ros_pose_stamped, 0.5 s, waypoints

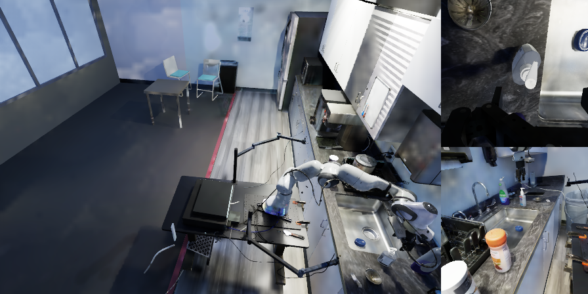R 610 -397 227, -1 0 -100, 4 100 0, 88. Camera -367 -1227 1500, -9 79 -61, 99 12 0
pose: {position: {x: 0.6097, y: -0.3970, z: 0.2269}, orientation: {x: -0.021, y: -1.000, z: -0.001, w: 0.003}}
gripper: {position: 0.0876}

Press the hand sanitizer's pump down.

finished: true
